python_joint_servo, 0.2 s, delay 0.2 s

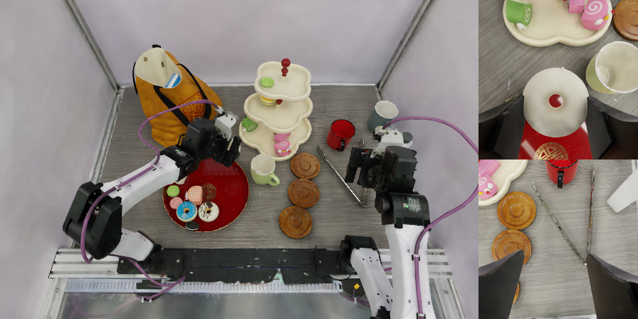R joints -5 37 51 -49 0 0, 213 -320 233, 82 -7 -57, -8 -100 0, 71. L joints -34 82 53 -3 7 2, 329 59 160, 62 -57 -54, -66 -75 4, 61. Camera -176 13 961, 50 2 -87, 1 -100 -2
right.servo_j([-0.094, 0.647, 0.886, -0.851, 0.000, 0.005])
right.gripper.move(0.071)
left.servo_j([-0.597, 1.430, 0.920, -0.060, 0.126, 0.042])
left.gripper.move(0.061)

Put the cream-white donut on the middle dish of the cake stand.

right.gripper.move(0.072)
left.servo_j([-0.904, 1.729, 1.361, -0.235, -0.581, -0.348])
left.gripper.move(0.047)
